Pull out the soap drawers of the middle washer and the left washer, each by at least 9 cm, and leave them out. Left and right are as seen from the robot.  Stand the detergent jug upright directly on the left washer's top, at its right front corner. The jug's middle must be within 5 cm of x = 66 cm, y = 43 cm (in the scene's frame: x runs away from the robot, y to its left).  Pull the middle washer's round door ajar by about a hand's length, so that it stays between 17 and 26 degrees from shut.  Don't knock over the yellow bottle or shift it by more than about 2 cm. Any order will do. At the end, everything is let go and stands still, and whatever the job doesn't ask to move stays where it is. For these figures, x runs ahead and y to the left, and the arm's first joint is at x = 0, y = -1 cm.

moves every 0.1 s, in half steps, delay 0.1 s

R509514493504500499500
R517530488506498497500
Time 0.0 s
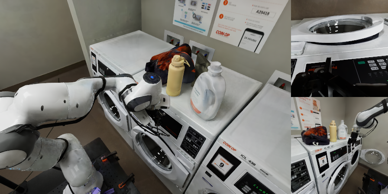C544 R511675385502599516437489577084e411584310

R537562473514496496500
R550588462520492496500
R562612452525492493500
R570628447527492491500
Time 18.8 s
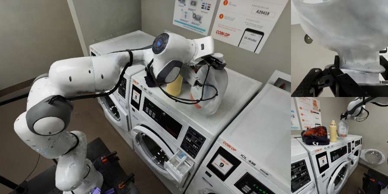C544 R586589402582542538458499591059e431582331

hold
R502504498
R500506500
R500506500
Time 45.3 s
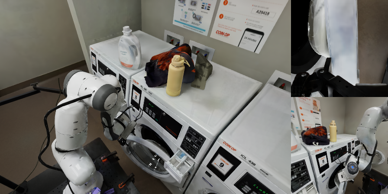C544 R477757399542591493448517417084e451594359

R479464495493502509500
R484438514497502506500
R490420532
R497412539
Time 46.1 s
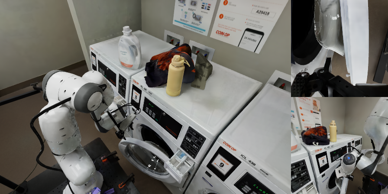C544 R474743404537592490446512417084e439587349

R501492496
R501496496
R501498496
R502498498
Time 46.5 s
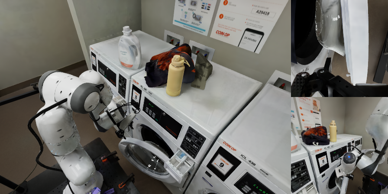C544 R474742404537592490446512416084e438586348

hold
R502496502
R502496504
R502498504
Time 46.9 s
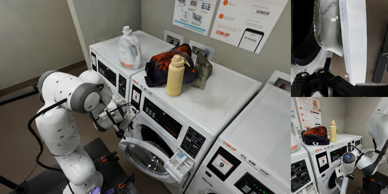C544 R474742404537592488446511417084e438586348

hold
hold
hold
hold
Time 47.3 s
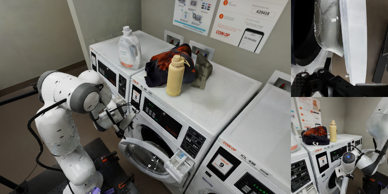C544 R474741404537592488446511417084e437586348

hold
hold
hold
hold
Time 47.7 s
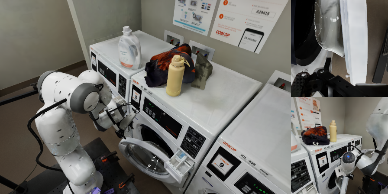C544 R474741404537592489446511417084e437586348

hold
hold
hold
hold
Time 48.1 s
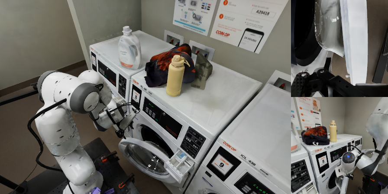C544 R474741404537592489446511417084e437586348

done
